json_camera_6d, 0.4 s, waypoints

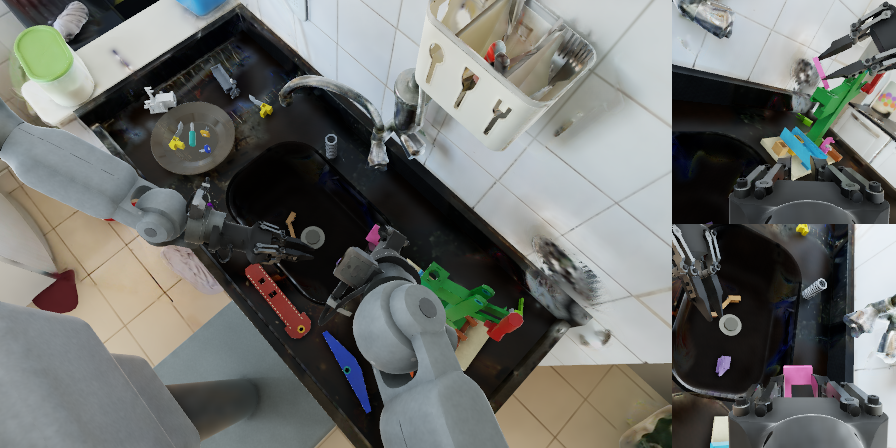R 74 23 726, 1 -28 96, 54 -81 -24, 32. L -55 58 806, 95 23 21, 1 66 -75, 23. Camera 1080, 0 -34 -94
{"right": {"position": [0.074, 0.023, 0.726], "rotation": [-0.844, -0.518, -0.141, 0.537, -0.809, -0.238], "gripper": 0.032}, "left": {"position": [-0.055, 0.058, 0.806], "rotation": [0.309, -0.716, -0.626, 0.010, 0.660, -0.751], "gripper": 0.023}}

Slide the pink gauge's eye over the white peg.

{"right": {"position": [0.035, 0.065, 0.747], "rotation": [-0.841, -0.474, -0.262, 0.542, -0.736, -0.406], "gripper": 0.000}, "left": {"position": [-0.054, 0.058, 0.805], "rotation": [0.308, -0.718, -0.624, 0.008, 0.658, -0.753], "gripper": 0.022}}
